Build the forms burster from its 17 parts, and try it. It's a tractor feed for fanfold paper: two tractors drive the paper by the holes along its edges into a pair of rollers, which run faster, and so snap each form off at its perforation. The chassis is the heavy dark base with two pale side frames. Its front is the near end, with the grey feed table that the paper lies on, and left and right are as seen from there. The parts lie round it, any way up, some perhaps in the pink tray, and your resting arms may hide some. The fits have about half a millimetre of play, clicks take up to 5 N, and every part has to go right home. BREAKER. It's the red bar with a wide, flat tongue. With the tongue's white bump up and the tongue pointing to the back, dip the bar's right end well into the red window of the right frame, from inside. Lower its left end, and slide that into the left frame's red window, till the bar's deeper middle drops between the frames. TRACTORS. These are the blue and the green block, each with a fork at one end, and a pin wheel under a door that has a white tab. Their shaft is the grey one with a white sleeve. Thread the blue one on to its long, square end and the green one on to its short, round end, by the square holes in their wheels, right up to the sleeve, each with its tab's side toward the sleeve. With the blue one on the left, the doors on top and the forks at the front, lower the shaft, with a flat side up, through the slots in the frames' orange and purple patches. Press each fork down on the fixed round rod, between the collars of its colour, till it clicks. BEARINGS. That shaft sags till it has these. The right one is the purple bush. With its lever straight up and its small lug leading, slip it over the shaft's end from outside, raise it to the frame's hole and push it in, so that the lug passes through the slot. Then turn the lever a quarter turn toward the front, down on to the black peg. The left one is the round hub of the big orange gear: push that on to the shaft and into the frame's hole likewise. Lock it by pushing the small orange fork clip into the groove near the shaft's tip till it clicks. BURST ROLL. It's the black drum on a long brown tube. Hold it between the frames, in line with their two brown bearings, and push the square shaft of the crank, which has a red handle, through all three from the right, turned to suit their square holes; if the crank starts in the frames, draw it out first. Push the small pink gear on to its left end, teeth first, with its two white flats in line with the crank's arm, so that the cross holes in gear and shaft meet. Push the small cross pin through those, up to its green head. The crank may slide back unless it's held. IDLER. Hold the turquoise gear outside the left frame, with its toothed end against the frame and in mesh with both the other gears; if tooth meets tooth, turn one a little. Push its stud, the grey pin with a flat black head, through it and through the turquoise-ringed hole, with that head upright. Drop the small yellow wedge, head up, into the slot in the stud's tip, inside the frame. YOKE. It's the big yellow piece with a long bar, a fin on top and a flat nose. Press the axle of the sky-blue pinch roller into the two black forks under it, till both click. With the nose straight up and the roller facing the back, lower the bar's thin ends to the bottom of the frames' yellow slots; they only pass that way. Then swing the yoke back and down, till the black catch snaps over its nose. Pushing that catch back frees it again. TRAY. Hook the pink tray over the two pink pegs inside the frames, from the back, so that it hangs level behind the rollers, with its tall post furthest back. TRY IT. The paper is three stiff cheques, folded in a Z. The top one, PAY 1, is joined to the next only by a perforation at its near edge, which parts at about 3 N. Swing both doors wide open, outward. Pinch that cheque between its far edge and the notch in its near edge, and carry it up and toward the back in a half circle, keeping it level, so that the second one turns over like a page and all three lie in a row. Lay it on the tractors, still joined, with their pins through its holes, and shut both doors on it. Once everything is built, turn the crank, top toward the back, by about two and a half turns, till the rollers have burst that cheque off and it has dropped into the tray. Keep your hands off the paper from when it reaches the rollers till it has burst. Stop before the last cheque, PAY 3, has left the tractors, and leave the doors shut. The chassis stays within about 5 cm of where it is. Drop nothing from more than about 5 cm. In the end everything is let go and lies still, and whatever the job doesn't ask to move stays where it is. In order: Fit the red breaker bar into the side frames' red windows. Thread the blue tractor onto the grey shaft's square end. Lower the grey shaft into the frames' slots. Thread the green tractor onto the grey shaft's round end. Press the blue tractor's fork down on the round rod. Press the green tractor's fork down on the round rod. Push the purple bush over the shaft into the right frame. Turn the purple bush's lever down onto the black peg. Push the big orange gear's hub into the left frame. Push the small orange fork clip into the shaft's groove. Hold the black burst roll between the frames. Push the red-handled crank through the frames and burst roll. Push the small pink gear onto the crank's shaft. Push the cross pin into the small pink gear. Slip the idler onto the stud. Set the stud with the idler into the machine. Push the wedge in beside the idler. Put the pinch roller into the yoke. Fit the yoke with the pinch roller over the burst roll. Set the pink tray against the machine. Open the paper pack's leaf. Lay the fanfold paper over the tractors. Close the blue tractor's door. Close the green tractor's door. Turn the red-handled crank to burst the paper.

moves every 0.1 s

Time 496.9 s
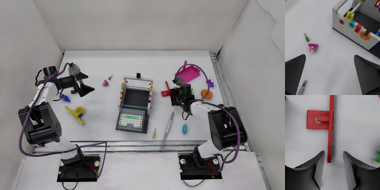C558 R549727386484567573597497523034 L432692392581535547548505412094

R500494504503501500500
R499496502
R500498500
hold
